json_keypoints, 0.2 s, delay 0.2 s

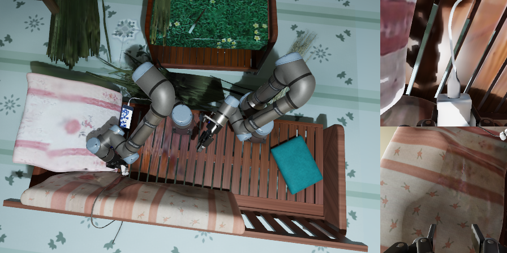R -206 121 317, -83 47 -29, 43 22 -87, 47. L -331 554 95, -23 -35 -91, 36 -90 25, 38. Camera -464 137 1750, 25 3 -97, 12 -99 0
{"right": {"points": [-106.6, 64.1, 351.7, -220.7, 113.6, 346.1, -192.0, 128.3, 287.8]}, "left": {"points": [-302.9, 595.7, 203.7, -320.4, 527.9, 102.1, -341.1, 579.7, 87.4]}}

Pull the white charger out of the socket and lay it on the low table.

{"right": {"points": [-108.6, 68.8, 351.6, -222.0, 119.5, 346.0, -194.0, 133.4, 288.2]}, "left": {"points": [-303.7, 596.9, 204.1, -327.6, 545.5, 97.9, -334.9, 563.5, 92.7]}}
